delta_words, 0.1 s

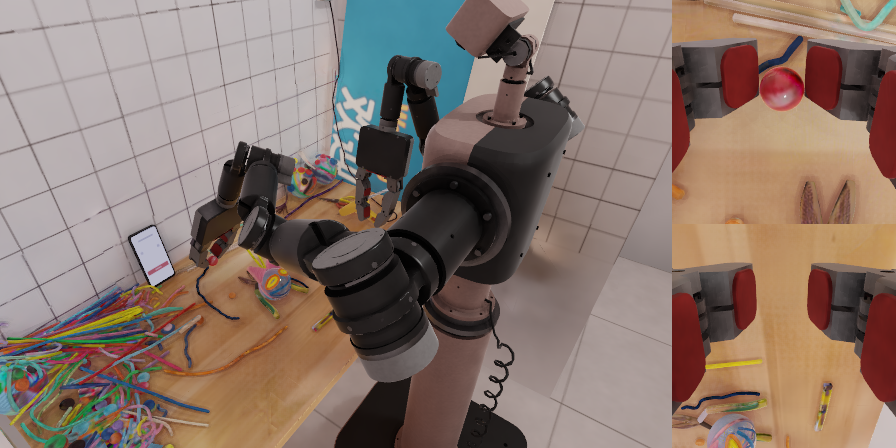R 104 672 999, -11 98 -14, 76 -1 -65, 40. L -354 740 912, -37 88 28, 61 1 80, 22. Camera 788, 0 56 83, 100 0 0

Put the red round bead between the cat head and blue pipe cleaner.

R right 0 close 1 L left 1 up 12 away 1 tipaway 0 close 1
